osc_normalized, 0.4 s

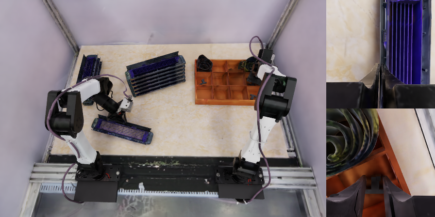R 484 -448 23, 52 -26 -82, -44 -90 1, 26. L 233 204 53, -29 -65 -71, -96 21 20, 4. Camera -184 -40 956, 48 6 -88, 3 -100 -6

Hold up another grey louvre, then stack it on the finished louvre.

[0.000, 0.000, 0.000, 0.000, 0.000, 0.000, 0.41, -0.057, -0.185, 0.041, 0.005, -0.018, 0.155, 1.00]
